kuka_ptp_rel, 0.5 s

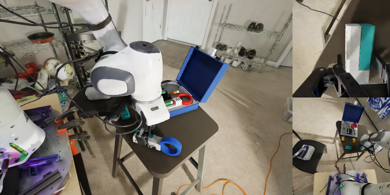R joints -20 15 -8 -147 6 164 21, 406 -229 -21, 5 -4 -100, 80 60 2, 54. Camera 223 -494 441, 41 65 -64, 86 -52 3

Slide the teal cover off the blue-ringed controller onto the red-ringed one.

PTP_REL {A1 -0.01, A2 0.25, A3 0.02, A4 0.24, A5 0.02, A6 0.04, A7 0.00}
GRIP(1.4)
